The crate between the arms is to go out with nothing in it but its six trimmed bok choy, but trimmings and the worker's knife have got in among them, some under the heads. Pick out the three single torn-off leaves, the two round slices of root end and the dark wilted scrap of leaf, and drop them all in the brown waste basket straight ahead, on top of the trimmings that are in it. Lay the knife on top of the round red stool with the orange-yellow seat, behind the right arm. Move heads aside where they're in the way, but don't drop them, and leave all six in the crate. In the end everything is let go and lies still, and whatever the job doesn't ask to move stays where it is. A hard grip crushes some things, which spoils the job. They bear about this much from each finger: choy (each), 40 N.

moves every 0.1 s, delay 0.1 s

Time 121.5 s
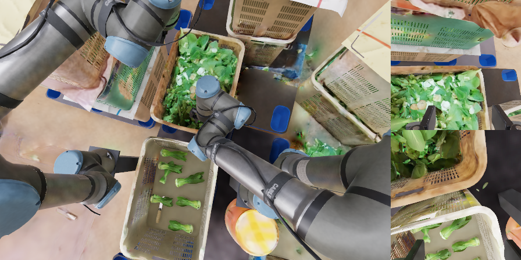C580 R501712285503597477587486453088 L469629363479585549534459585065

R488538456492505491500
R493528466494503493500
R497517479497502495500
R499507491
R500502498
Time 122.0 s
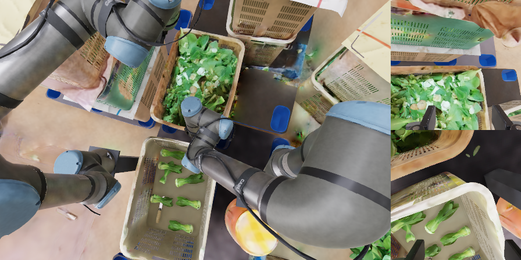C580 R497723271511594468583473450088 L469629363479585549534459585065

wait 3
R498501500
R491504499500502500500
R480509498501504500500
R469515497502506499500
R460521495502508498500
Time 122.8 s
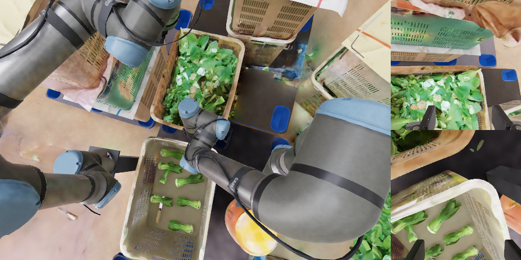C580 R493725271511594469581474447088 L469629363479585549534459585065

R452526492502509497500
R446532487501511497500
R441538481502512497500
R439545475502513497500
R438551468502513497500
